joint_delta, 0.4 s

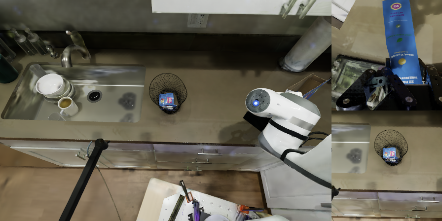R joints 38 -12 -45 -146 -89 142 99, 525 -138 157, 47 -58 -67, 61 76 -24, 48. Camera 41 236 813, 45 14 -88, 29 -96 0

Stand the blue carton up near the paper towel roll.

R490477491473488527595499
